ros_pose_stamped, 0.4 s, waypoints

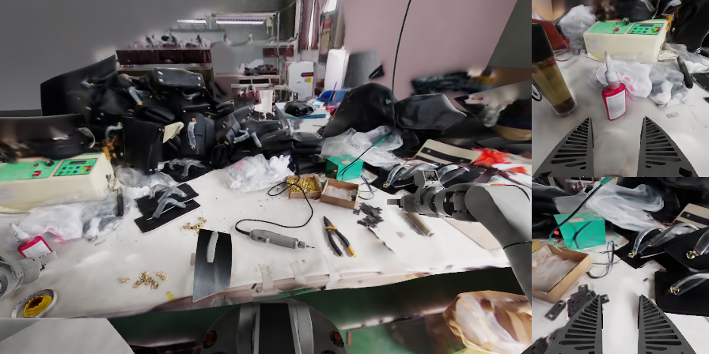R 407 -480 76, 78 -12 -61, -11 -99 5, 60. L 152 674 78, 65 52 -55, 60 -80 -6, 84. Base. Camera -238 23 581, 86 0 -51, 0 -100 -1
right_pose: {position: {x: 0.4075, y: -0.4801, z: 0.0765}, orientation: {x: 0.897, y: -0.039, z: 0.437, w: 0.048}}
right_gripper: {position: 0.0603}
left_pose: {position: {x: 0.1515, y: 0.6742, z: 0.0775}, orientation: {x: -0.839, y: -0.265, z: -0.442, w: 0.173}}
left_gripper: {position: 0.0836}
base: {forward: 0.0000, left: 0.0000, turn_left: 0.000}

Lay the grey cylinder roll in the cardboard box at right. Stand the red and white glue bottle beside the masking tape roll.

right_pose: {position: {x: 0.3583, y: -0.5330, z: 0.0674}, orientation: {x: 0.894, y: 0.004, z: 0.448, w: 0.008}}
right_gripper: {position: 0.0708}
left_pose: {position: {x: 0.1738, y: 0.6850, z: 0.0809}, orientation: {x: -0.789, y: -0.330, z: -0.474, w: 0.212}}
left_gripper: {position: 0.0848}
base: {forward: -0.0002, left: 0.0001, turn_left: 0.000}
